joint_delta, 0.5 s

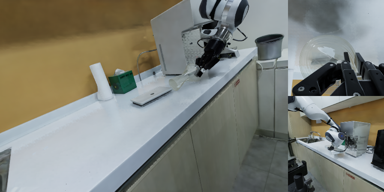R joints -28 23 -7 -119 58 112 -138, 525 -160 45, 30 71 -64, -91 42 3, 13. Camera 189 441 214, 75 -59 -30, -66 -71 -27

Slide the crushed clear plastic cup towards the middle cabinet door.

R508498495492509510496499
